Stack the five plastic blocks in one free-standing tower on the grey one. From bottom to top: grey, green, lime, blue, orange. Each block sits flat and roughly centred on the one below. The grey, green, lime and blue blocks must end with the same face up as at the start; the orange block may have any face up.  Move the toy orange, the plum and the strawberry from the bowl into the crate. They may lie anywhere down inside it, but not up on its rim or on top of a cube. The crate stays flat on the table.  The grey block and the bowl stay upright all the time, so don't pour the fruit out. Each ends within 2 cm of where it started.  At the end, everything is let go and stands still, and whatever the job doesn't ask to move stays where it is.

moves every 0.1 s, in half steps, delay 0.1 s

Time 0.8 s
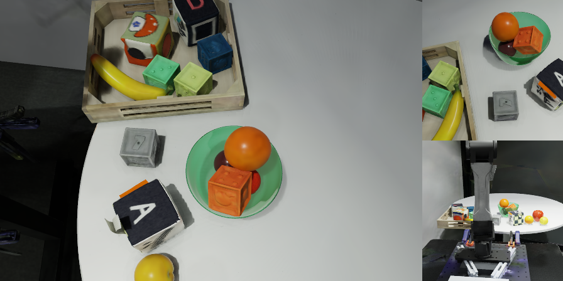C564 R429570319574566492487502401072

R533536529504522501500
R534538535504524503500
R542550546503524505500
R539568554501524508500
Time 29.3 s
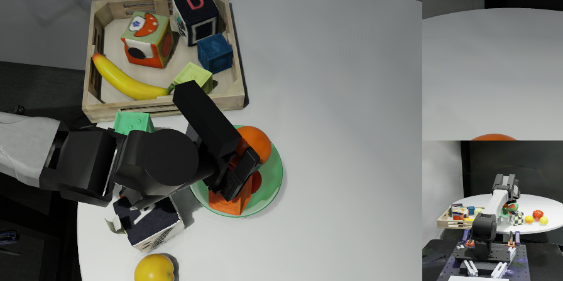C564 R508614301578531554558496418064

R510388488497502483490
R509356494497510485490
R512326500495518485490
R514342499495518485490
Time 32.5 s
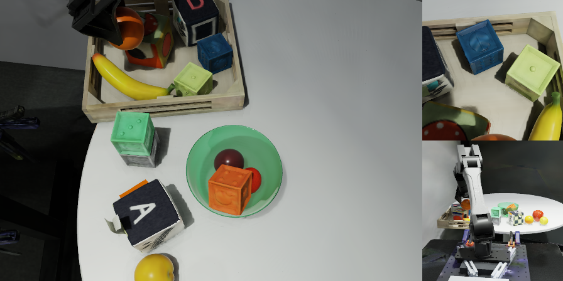C564 R455603356563578504504502400064

R466490551501518508490
R463496556498522512490
R474498544498518510490
R472506552500518510490
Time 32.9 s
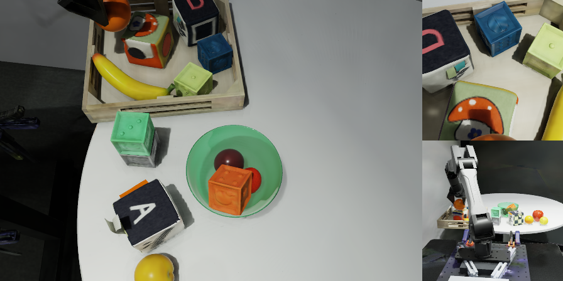C564 R448602366558581499497501400064

R475510548500518510490
R481510549500520510490
R486510542501518508490
R493502527501514504490
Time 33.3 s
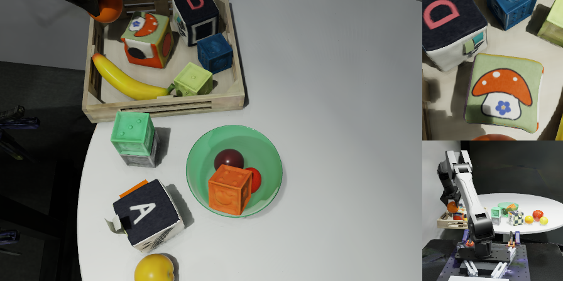C564 R443606374551586495490500401064

R499506516500510502490
R508506510500508500490
R516508513503506496490
R518508513503504496490
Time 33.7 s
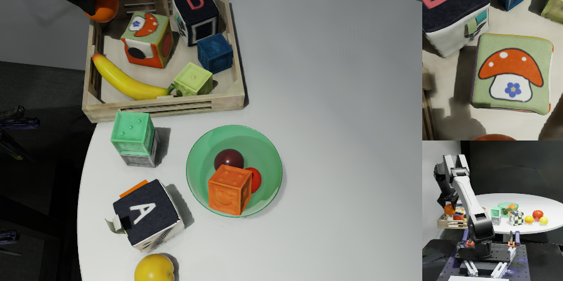C564 R440609377547588492486499401064

R518506513503504494490
R519504516503504494490
R519504516503502494490
R521502516505502493490
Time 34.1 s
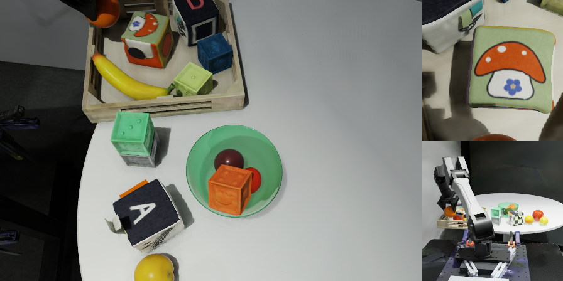C564 R440612377545589490483497401064

R522496514505502493490
R520492514505502493490
R520490514503500492490
R520490514503500492490
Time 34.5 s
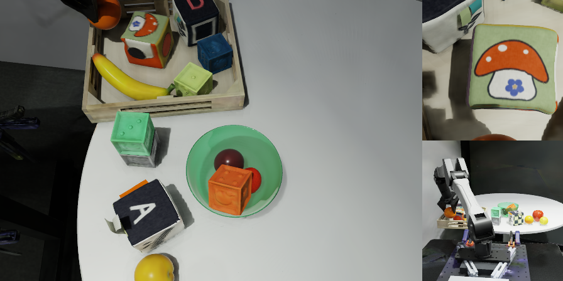C564 R440613377544589490482497402064

R520488514503500492490
R520486512504500491490
R517488509503500492490
R513492506503500494490
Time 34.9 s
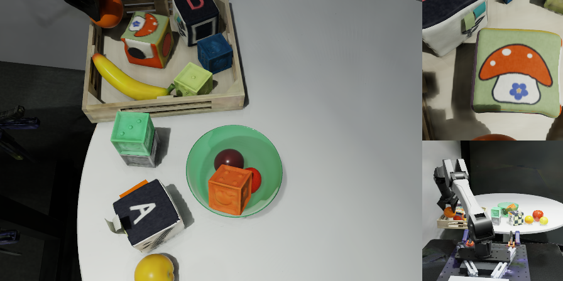C564 R441613378545589490482498402064

R511492506503500494490
R509494506
R505498505
R504498503
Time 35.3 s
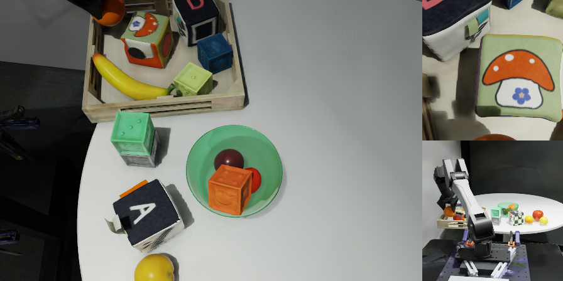C564 R442612378547588491482499402064

hold
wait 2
R500506498
R503510496
R501516494
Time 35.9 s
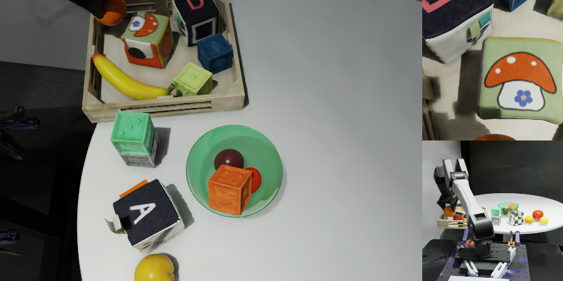C564 R443612379548587492482500402064

R499522492
R494526491
R496524491
R498524491
